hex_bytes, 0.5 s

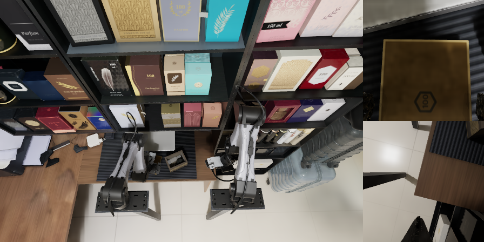R 174 1116 308, -33 94 -10, -26 2 97, 0. L -216 1298 389, 14 84 53, 97 -1 -25, 93. Camera 1339, -2 88 47, 100 2 0

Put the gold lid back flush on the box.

800800800800800800FF57A17F885D81480D7E4005
